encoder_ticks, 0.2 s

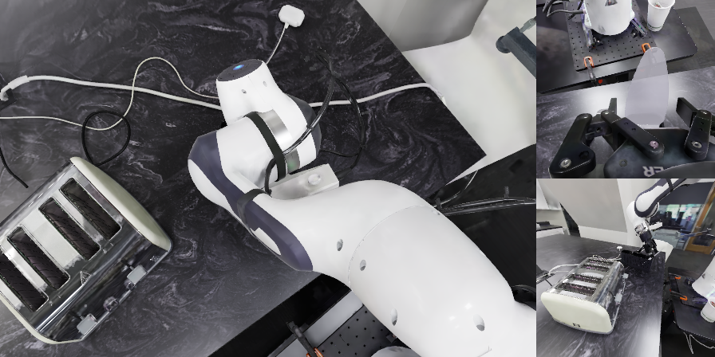R joints 1 7 -8 -123 6 92 5, 370 -23 145, -61 17 -78, 28 96 -1, 82. Camera 325 83 1029, 17 -15 -97, -65 -76 0
2059,2130,1952,646,2113,3096,2105,82

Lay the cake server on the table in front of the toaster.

2059,2120,1952,630,2112,3114,2098,82
